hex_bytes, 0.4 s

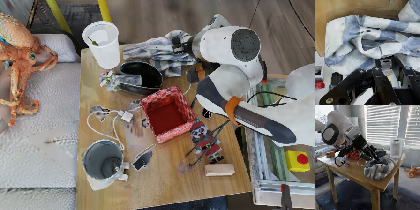R 88 589 537, -29 72 64, -94 -10 -32, 25. Camera 649, 0 89 45, 100 0 0

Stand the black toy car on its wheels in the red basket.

72E8107488297C371DFF9
